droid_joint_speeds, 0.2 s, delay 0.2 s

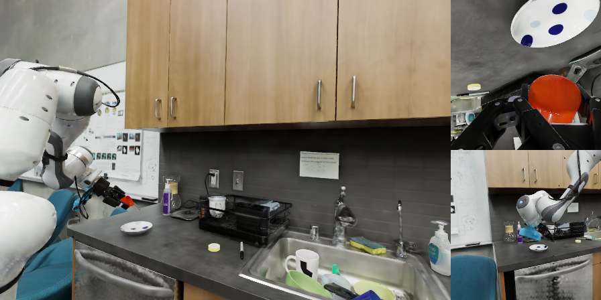R joints 18 19 27 -115 -70 109 142, 554 269 264, 57 -56 -60, 78 59 20, 51. Camera -162 -544 517, 91 42 0, 42 -91 2

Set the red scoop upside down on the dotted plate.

[0.18, 0.33, -0.18, 0.08, -0.35, -0.31, 0.31, 0.88]
